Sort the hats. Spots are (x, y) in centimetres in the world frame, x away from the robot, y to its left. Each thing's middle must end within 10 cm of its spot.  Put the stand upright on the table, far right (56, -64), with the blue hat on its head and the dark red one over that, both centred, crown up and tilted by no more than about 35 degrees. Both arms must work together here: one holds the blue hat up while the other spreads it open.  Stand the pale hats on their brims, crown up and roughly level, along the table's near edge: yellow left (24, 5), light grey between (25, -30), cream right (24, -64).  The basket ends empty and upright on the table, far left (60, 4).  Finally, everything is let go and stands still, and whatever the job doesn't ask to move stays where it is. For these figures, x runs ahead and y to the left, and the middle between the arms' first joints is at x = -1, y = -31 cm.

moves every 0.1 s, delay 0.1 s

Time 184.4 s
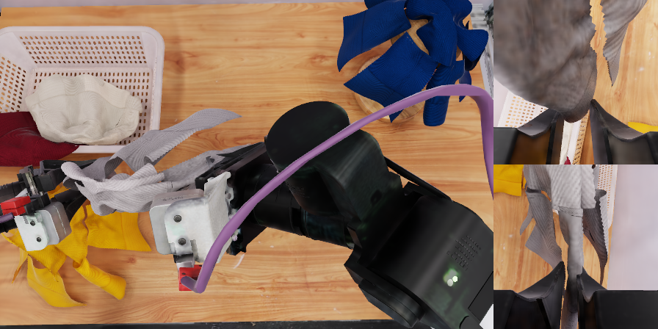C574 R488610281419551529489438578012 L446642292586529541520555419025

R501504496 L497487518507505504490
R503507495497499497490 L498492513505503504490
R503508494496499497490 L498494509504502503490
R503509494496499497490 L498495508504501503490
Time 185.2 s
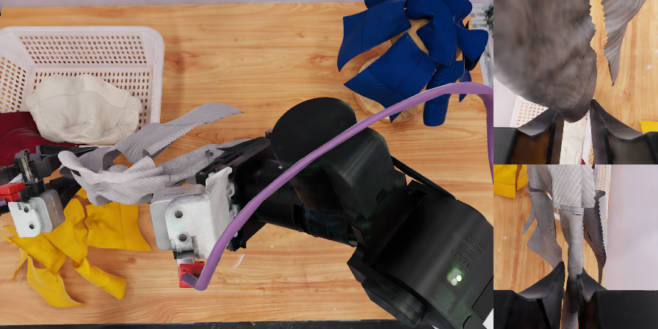C574 R488609282418549530490437577012 L446639296588530538515557420025

R502508496497499497490 L498496507504500502490
R502509495497499497490 L498497505503499502490
R503509495497499497490 L499499503
R503509496497499497490 L498499503
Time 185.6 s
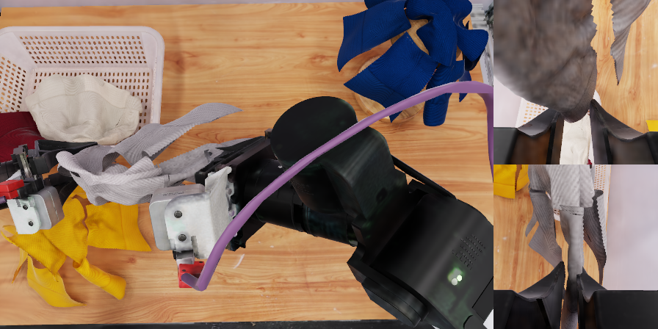C574 R488608282418549530490436577012 L446638297588530538514559421025

R503509496497500497490 L498499503
R502509496497500497490 L498499502
R502508497497500498490 L499499501
R502507497498500498490
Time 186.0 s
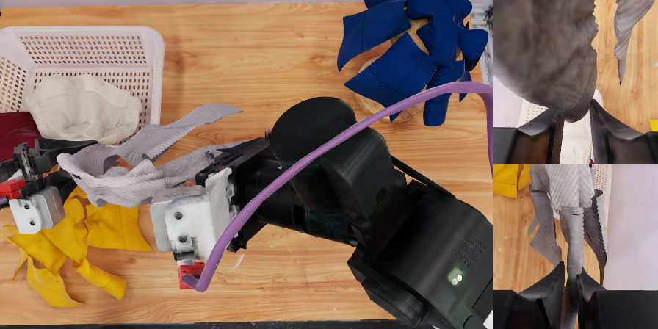C574 R488609282418550529489437577012 L446638297587530538514560422025

R502507498
R501506498
R501506498
R501506498
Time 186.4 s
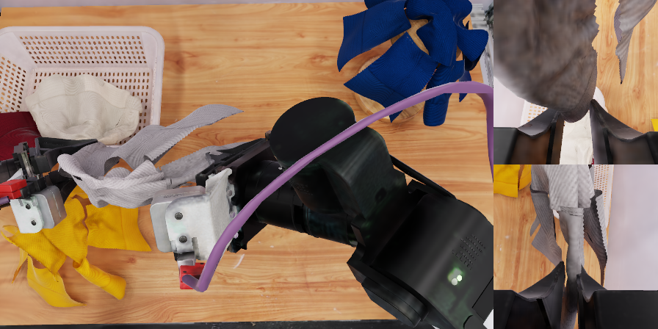C574 R488609282419550529489437577012 L446638298587530539513561422025

R501506498
R501505499
R501504499
R501502499
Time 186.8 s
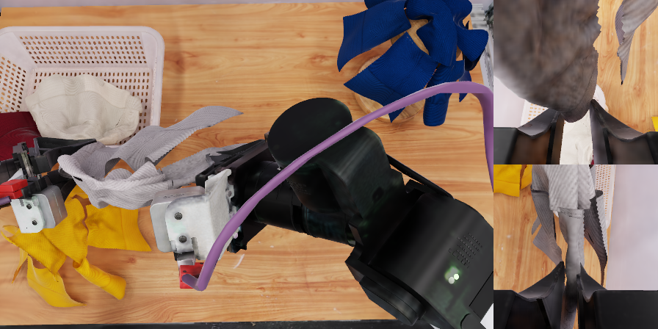C574 R488610282419551529489438577012 L445638298586531540513561422025

R501502499
hold
hold
R501499500500500500514
R500499500500500500506
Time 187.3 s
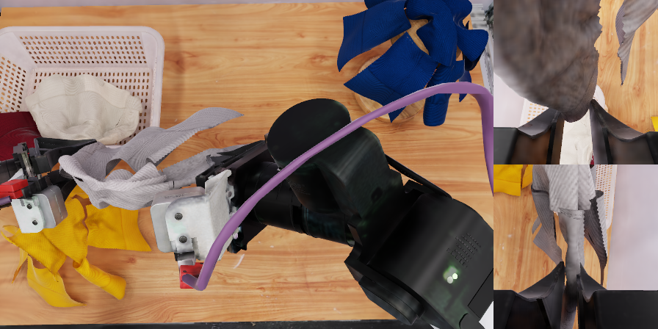C574 R488611281419551528488438578012 L445638298586531540513561422025

hold
R498493503502501502495 L501500498
R497492504503501503500 L501501498
R497491504503501503500 L501501498
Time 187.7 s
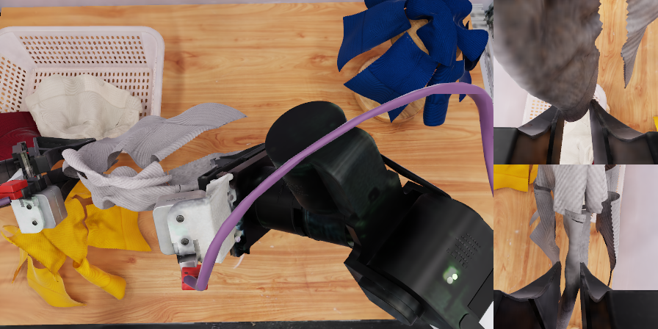C574 R489613280421554527486441579019 L445638298586531540513562423024

R497492504503500503500 L501501498
R497492504503500503500 L501501498
R497492504503500503500 L501501498
R498492503502500502500 L502501498
R500492501 L502501498
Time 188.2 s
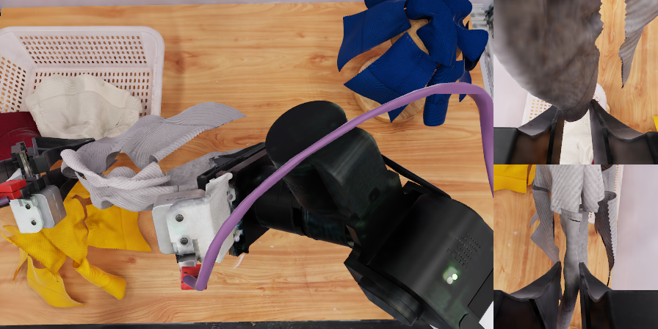C574 R489612280420553527487440579018 L445638298586531540514562423024

R500493501 L502501499
R500493501 L502501499
R500493501 L502500499
R500493501
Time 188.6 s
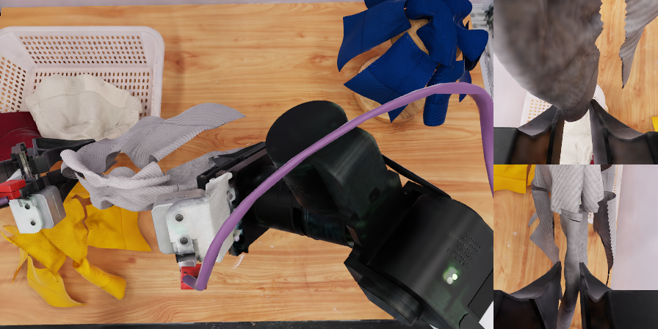C574 R489612281420553527487440579018 L445638298586531540514561422024

R500493501
R500494501
R500496501
L499502501
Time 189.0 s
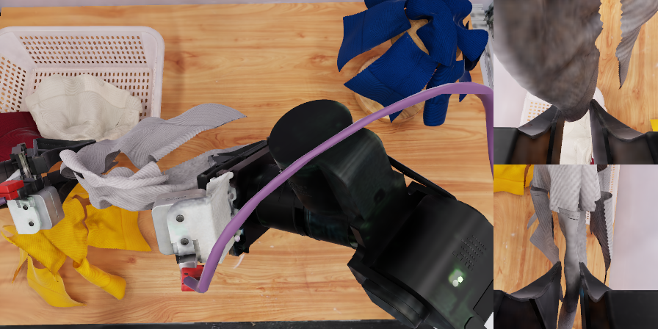C574 R489610281419552528488439578018 L445638297587529539514561422024

L499503501
R500502501 L499502502
R500502501 L499503502
R500502501 L498502502
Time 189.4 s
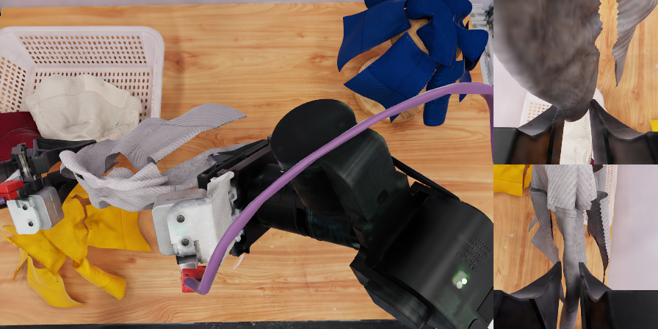C574 R489609281419552528488439578018 L446638297587529539515560422024

R500502501 L498502502
R500502501 L498502502
R500503501 L499502502
R500503501 L498502502
R500503501 L498502502
R500502501 L498501501
R500502501
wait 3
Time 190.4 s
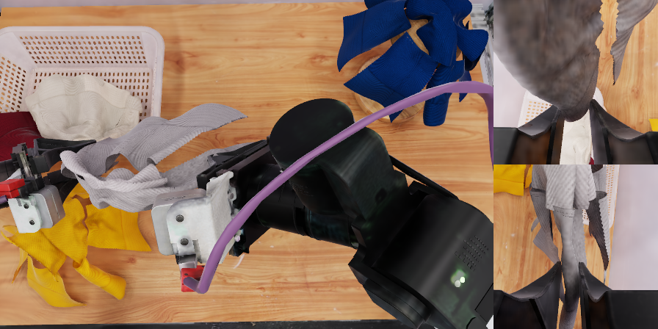C574 R489610281419552528488439578018 L445638297587530539515560421024

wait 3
R502498499
R503496497
R503496497
R503496497
R503495498
R503495498
R503495498
R502495498
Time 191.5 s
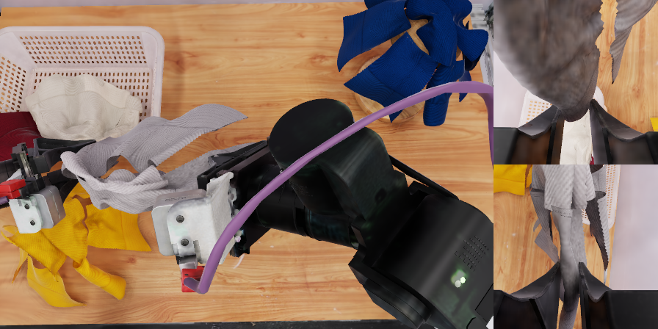C574 R489610280419552527487440579018 L445638298587530539514561422024

R502495498
R502497499
R502498499
hold
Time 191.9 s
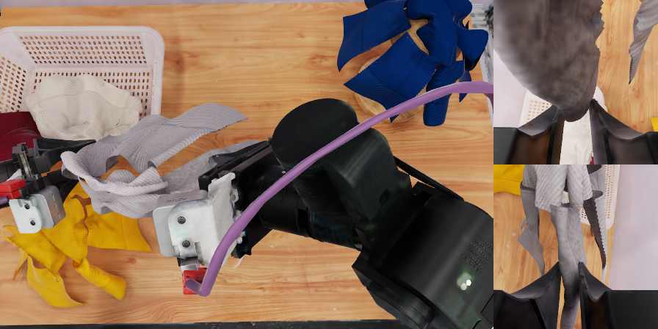C574 R489609280419552527487439579018 L445638298587530539514561422024

R501498500
R501498500
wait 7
R500500501
R499502502
R498503502
R497505503
R497505503
R497505503
R497505503
R497505503
R497505503
R498504503
R499502502
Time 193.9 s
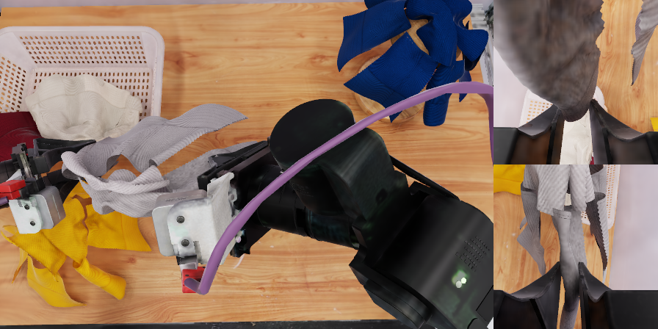C574 R489610280419552527487439578018 L445638297587530539514561422024

hold
hold
hold
hold
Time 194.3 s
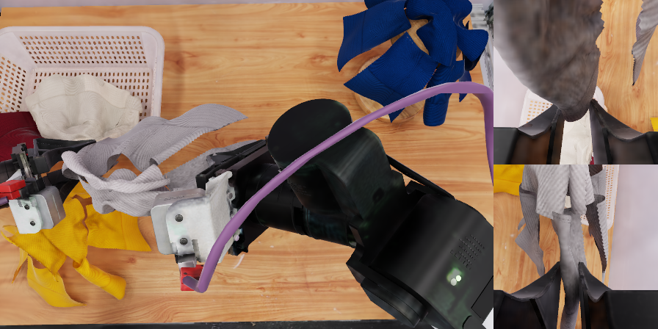C574 R488610281419552528488439578018 L445638297587530539514561422024

R500500499500501500483
R500501499500500500483
R500501499500500500488
R500500499500500500488
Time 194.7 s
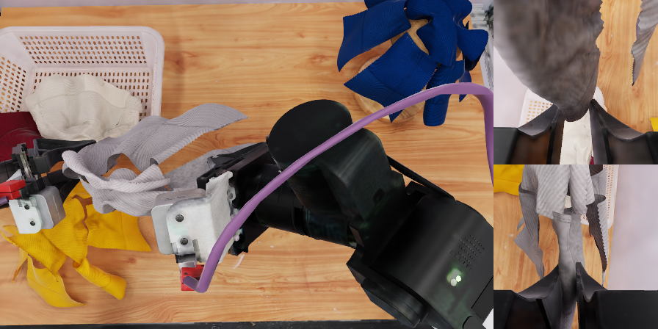C574 R488610281419552528488439578013 L445638297587531539514561422024

R500500499500500500488
L502505493498499498490
L503509485496497496490
L505514477495495495490
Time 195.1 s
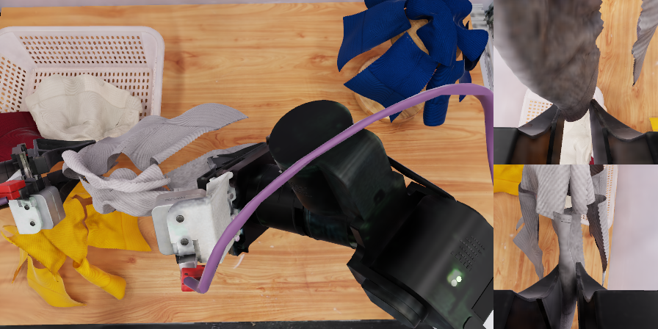C574 R489611281419552528488439578013 L445639297587530540515560421024

L506516474494494494490
R498498502 L507515475495494494490
R497496502 L507514476495494494490
R497496503 L508514476494494494490
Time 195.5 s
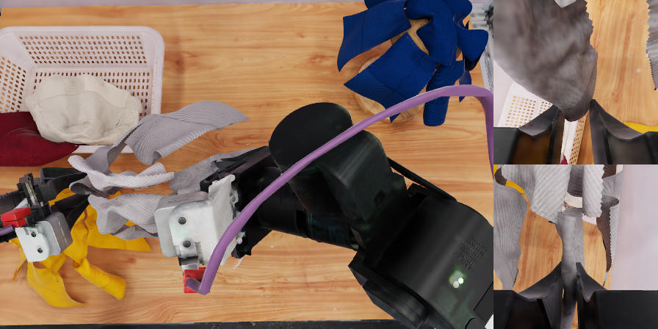C574 R489612280420553527487440579012 L447642288586528544523555420024

R497496503 L509514475494494494490
R497496503 L510513479494495495490
R498496503 L510513481494497495490
R498496503 L508510490496499497490
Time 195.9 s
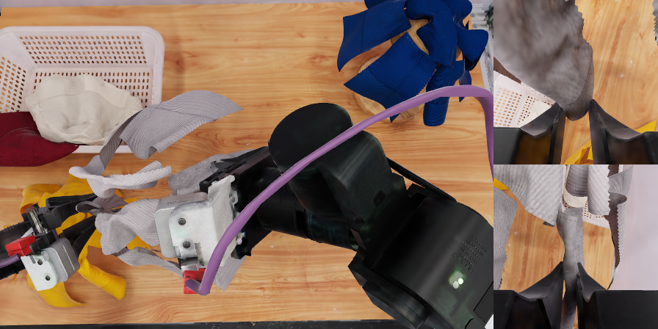C574 R489612280420553527487440579012 L449645280583525549532549419023

R498496503 L506509496497501498490
R498497503 L505507499
R498497502 L505507500
R499498502 L505508499
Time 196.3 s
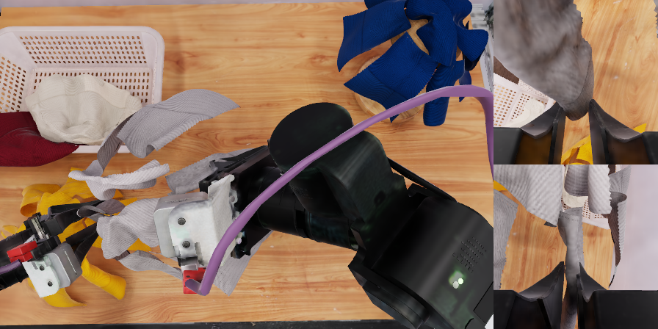C574 R489611280419553527487439579012 L449645278583525551536547419023

R499498502 L505508499
R499499501 L505507499
R499499501 L503506499
R498499501 L502503500
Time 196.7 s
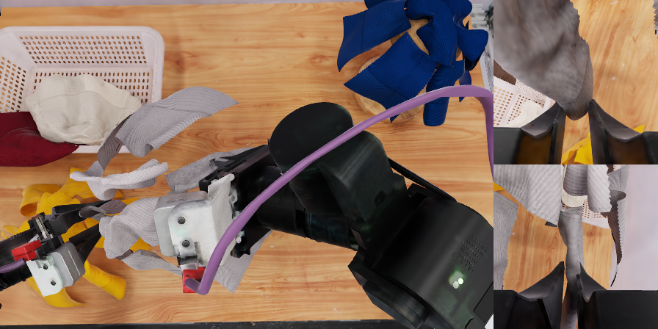C574 R489611280420553528488439578012 L450647278583525549534546418022

R498499501 L501502500
R498499501 L500502499
R498499500
R498499500
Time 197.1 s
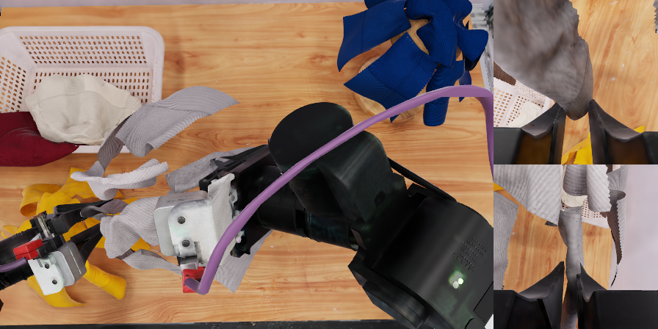C574 R489611280420553528488439578012 L451647278584525549534546418022

R498499500
R498499500
R498499500
hold
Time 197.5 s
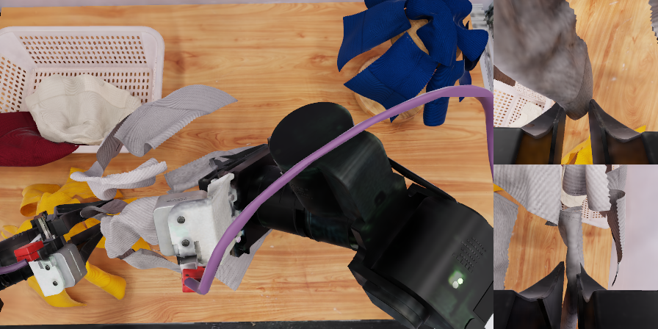C574 R489611281419552528488439578012 L451647278584525548533547418022

hold
hold
hold
hold
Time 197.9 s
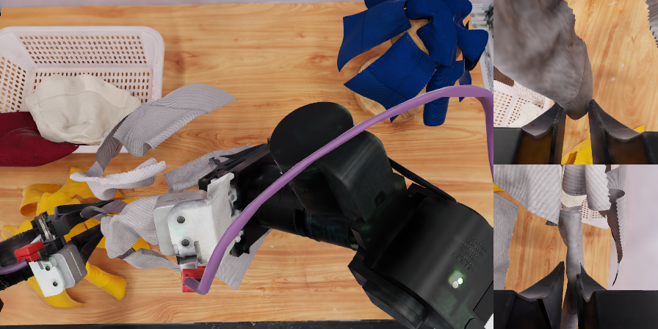C574 R489611281419552528488439578012 L451647278584525548533547418022

hold
L499500501500499500534
L499500501500499500534
L499500501500499500531
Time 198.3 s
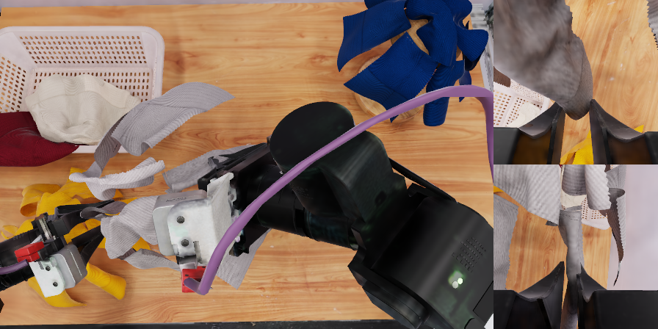C574 R488609281418550529489437577012 L451648278584525547533546417038

R504508496496500497490 L498497503
R505510495496500496490 L498497503
R505510495496500496490 L498497503
R505510495496500496490 L498497503
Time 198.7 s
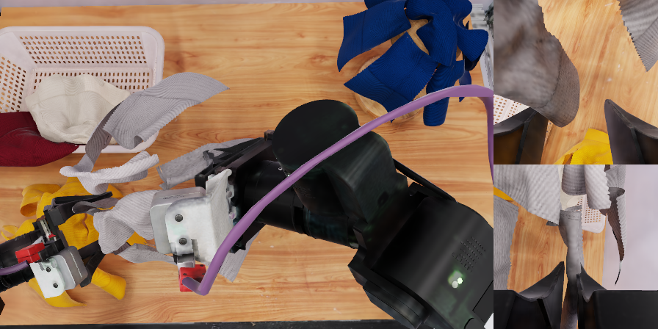C574 R487608282418548530490436576012 L451648277585525547532546417055

R504509496496500496490 L498497503
R503507496497500497490 L498497503
R503504497498500498490 L489495499
R502500498 L480492494
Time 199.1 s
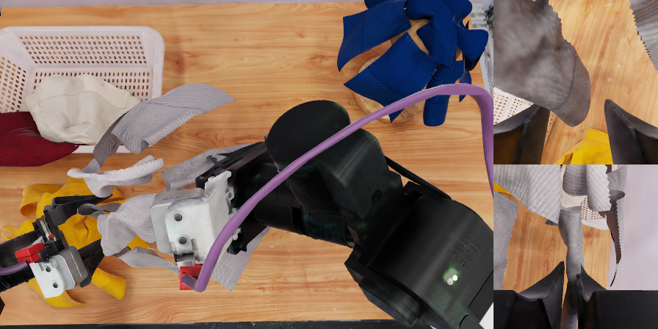C574 R488611281419552528488439578012 L451648277585525547533545417055

R501497499 L473488492496494500500
R501496499 L474485490492493499500
R500495499 L480488488487492497500
R500495499 L482491487484490496500
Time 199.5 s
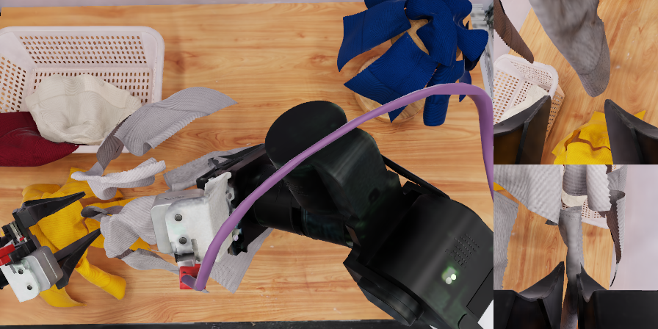C574 R489612281420553528487439579012 L442644276579527554540544420055

R500495499 L486493489485491496500
R500496500 L488494491487492497500
R500497500 L493498493490495498500
R501497500 L495500495493497499500
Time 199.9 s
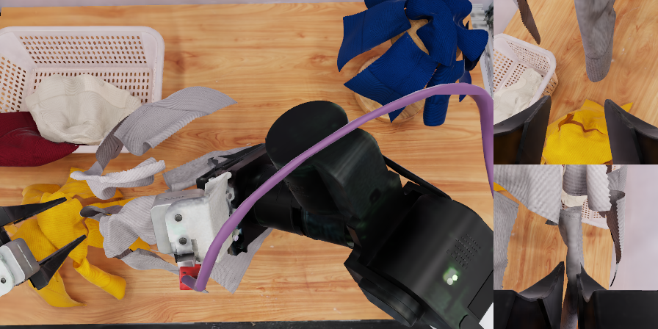C574 R489611281420553528488439578012 L438641274575531558548534419055

R500497500 L497501497495498500500
R501497500 L497500499496499500500
R501497500 L497499500
R501498500 L497498500
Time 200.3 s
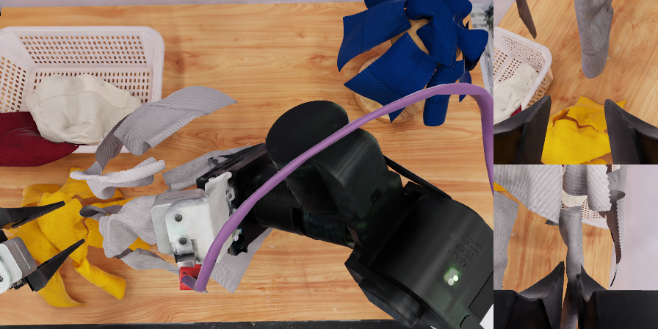C574 R489611281420552528488439578012 L438642273575533558550530419055

R501498500 L498499500
hold
hold
hold
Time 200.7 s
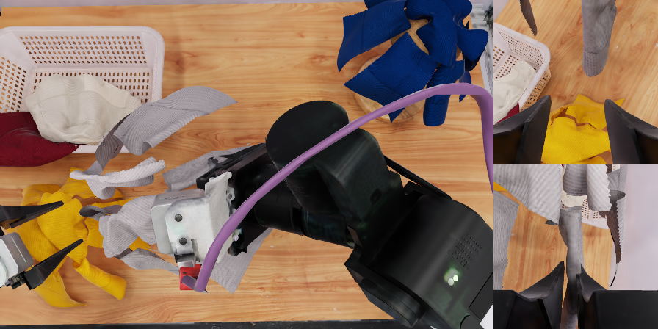C574 R489611281420552528488439578012 L437642273575534557550527418055

hold
hold
hold
hold
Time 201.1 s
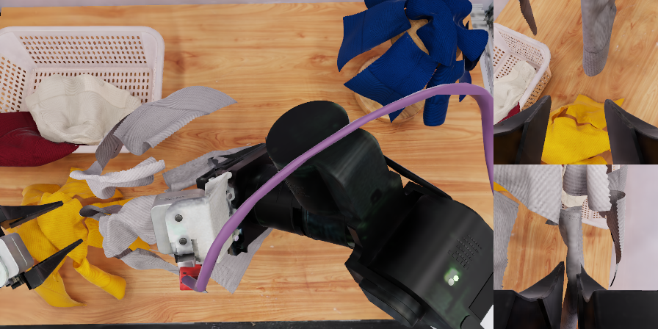C574 R489611281420552528488439578012 L437642273575534557550528418055

hold
hold
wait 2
L496498506496496500500
L492496512492491500500
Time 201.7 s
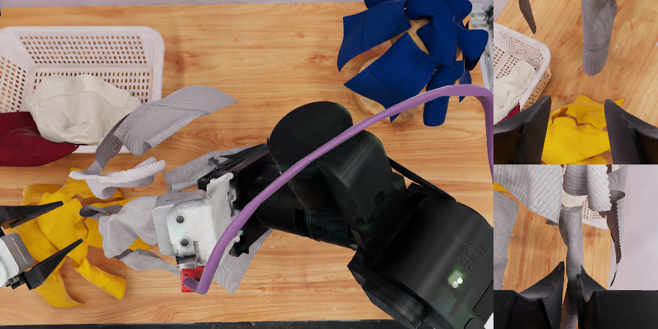C574 R489611281419552528488439578012 L437642273574534557550528418055

L484493522483483499500
L479492530476477498500
R505507497499506503490 L474492536469471497500
R510514494499511506490 L471493539465466496500
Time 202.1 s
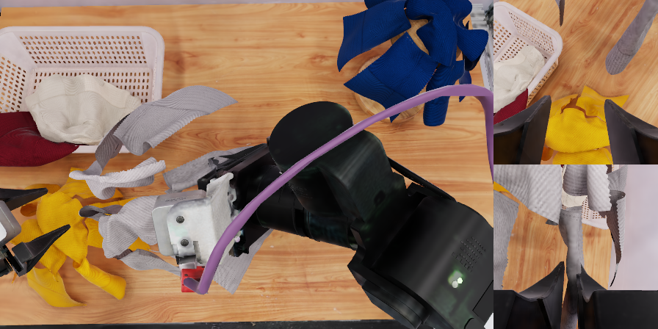C574 R489611281419552528488439578012 L432638279566542562561518423055

R520528488498521511490 L470494539463463496500
R526532485499530516490 L470494536462462496500
R530535486500538522490 L472500533462460494500
R532534490500545526490 L473508529463459491500
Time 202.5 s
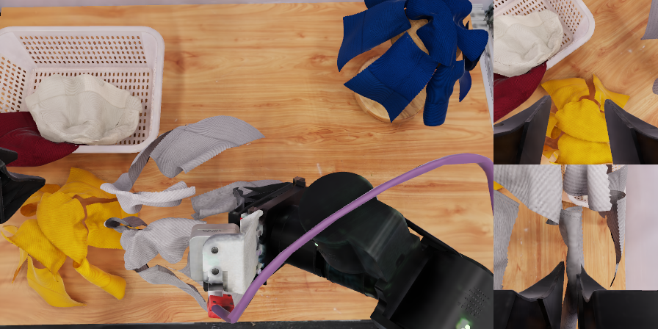C574 R496622273421549538503441581012 L421635294548561564583493444055

R533534495500549528490 L475519526465456488500
R536535497500552529490 L477525525469455486500
R538540498499553529490 L479528526473454485500
R541544498499552528490 L479529528477453484500
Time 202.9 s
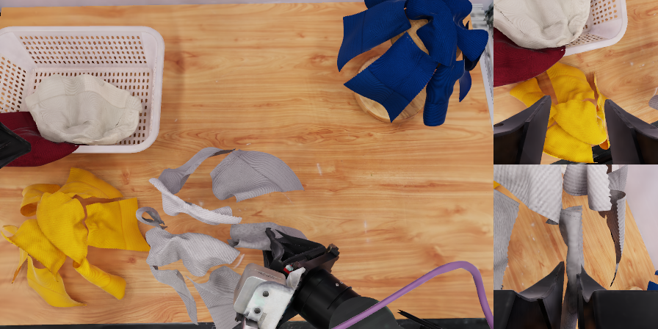C574 R505636264432535564542447574012 L412640303532576556595471485055

R537554502500545524490 L478527533480452485500
R532563505501537519490 L475526537482451486500
R523565508501527513490 L473524540484451487500
R514562508502519510490 L473524539484452487500
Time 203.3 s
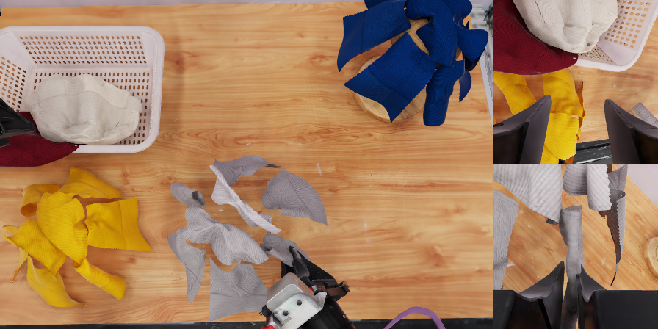C574 R513655262452526584572458555012 L407650310522585548586459532055

R507551507502512508490 L479530536481458491500
R504544505503509507490 L485535533478465494500
R504534504503507507490 L494538524476476497500
R503528504503506507490 L502540514474485499500
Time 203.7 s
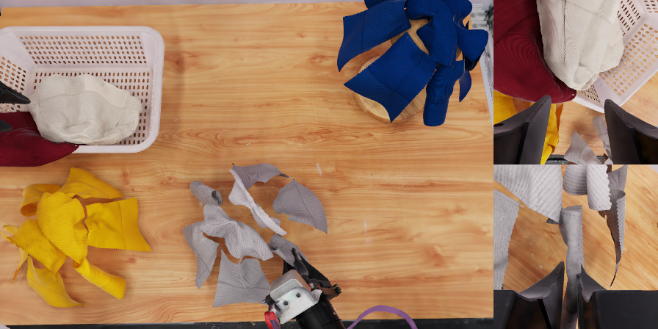C574 R515674264458526587577460549012 L400660322514591539563461567055

R505523503503506505490 L508532504477492500500
R506519502502506504490 L511524498481495501500
R507512502502506503490 L509513491486497501500
R509508501502505502490 L506504490491497501500
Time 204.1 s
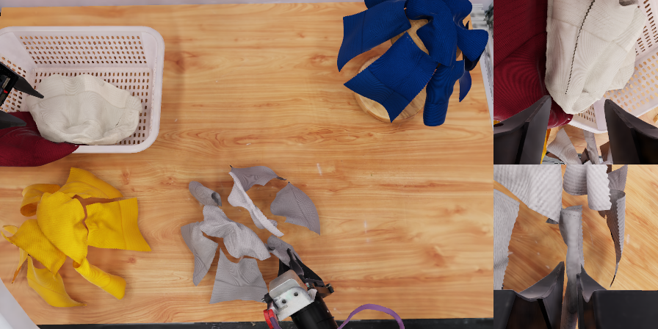C574 R514680264458523588579462548012 L400670327514596523557474578055

R510506501501505501490 L504500492494498501500
R511507500501505499490 L504500495496498501500
R512509500500505497490 L504501496497498502500
R513510500500505496490 L504503497497498502500
